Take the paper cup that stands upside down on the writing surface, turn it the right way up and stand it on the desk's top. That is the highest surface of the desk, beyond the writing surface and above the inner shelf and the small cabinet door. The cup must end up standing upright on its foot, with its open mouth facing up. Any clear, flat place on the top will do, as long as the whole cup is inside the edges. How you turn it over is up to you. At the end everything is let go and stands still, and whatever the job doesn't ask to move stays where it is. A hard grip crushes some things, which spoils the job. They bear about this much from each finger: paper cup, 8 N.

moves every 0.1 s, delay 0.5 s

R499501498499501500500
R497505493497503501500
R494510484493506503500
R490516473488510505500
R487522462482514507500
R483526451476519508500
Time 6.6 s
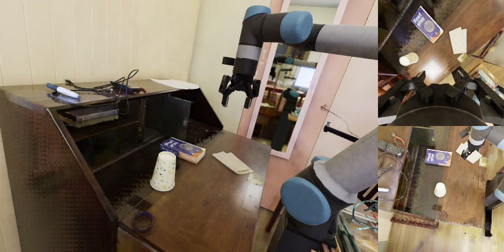C519 R546533415501600497594500533085

R479528442471524509500
R474527434466528509500
R470524428462532508500
R467519426457536508500
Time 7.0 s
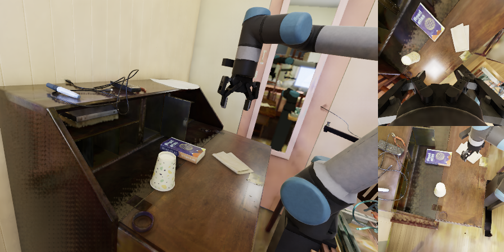C519 R544535412498600493596504529085

R464512426453539506500
R461505429450542505500
R459498435446543503500
R458491443444544501500
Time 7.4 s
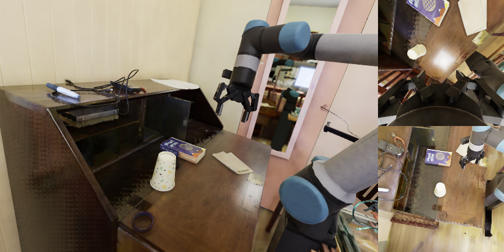C519 R539542397485594469598517505085

R457486454442544500500
R458482466440544498500
R460480479439543497500
R463480492439542497500
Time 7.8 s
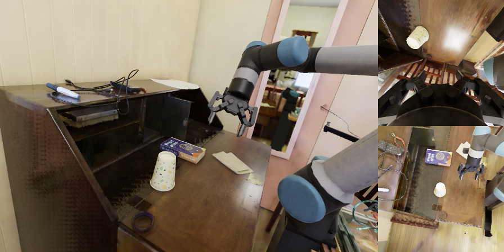C519 R531545382469578446594518472085

R467481504440540497500
R472484514442537497500
R477488522445534497500
R482492527449531498500
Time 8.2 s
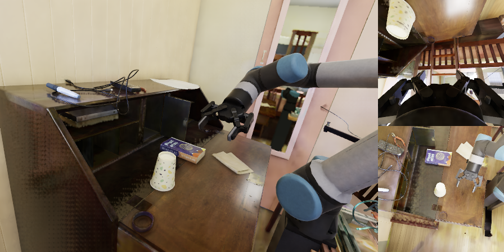C519 R520542369445548432576496436085

R487496530454528499500
R491499530459525499500
R495502528465521500500
R497503524472516500500
